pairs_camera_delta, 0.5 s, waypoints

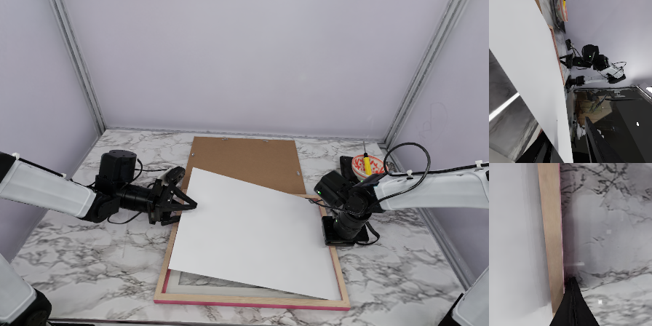R 247 212 732, 3 61 80, 100 0 -3, 0. L -125 108 632, 97 22 7, 20 -64 -74, 41. Camera 640, 4 -76 -65

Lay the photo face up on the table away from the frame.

R: position x=-10 y=+4 z=-1 rotation rx=-1.0 ry=-2.2 rz=+1.7 | L: position x=-17 y=+19 z=+23 rotation rx=-7.4 ry=-7.4 rz=-1.1 grip=-1
